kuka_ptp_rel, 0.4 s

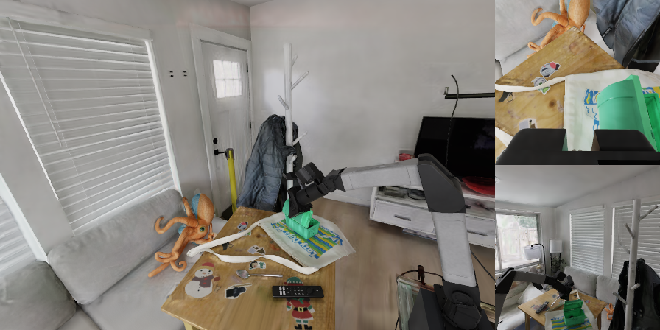R joints -9 109 88 -22 4 22, 499 -77 128, 70 -18 -69, -45 -86 -23, 3. Camera 282 579 621, 49 -79 -36, -86 -51 -6

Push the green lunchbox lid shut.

PTP_REL {A1 -6.44, A2 -2.26, A3 -3.20, A4 0.96, A5 -3.84, A6 -6.12}
GRIP(2.8)
